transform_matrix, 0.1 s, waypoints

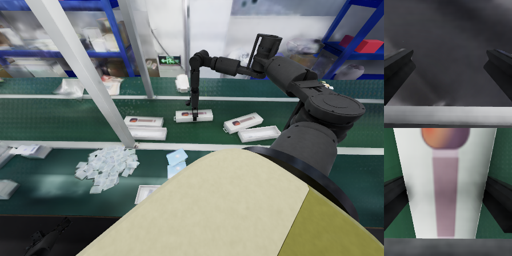R 562 -478 17, 1 0 -100, 79 -62 1, 74. L 588 402 -173, 72 -1 -69, 2 -100 3, 78. Base. Head -42 49. Camera 101 -42 609, 49 -45 -75, -67 -74 0
right matrix: 0.617 0.787 0.009 0.562 0.787 -0.617 -0.003 -0.478 0.003 0.009 -1.000 0.017; gripper: 0.074
left matrix: 0.689 0.022 0.725 0.588 0.038 -0.999 -0.005 0.402 0.724 0.031 -0.689 -0.173; gripper: 0.078
base: 0.000 0.000 0.000
head: -0.741 0.850

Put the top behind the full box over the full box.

right matrix: 0.616 0.788 0.015 0.560 0.788 -0.616 -0.009 -0.478 0.002 0.017 -1.000 0.018; gripper: 0.069
left matrix: 0.688 0.022 0.725 0.588 0.036 -0.999 -0.003 0.403 0.724 0.028 -0.689 -0.173
head: -0.734 0.849
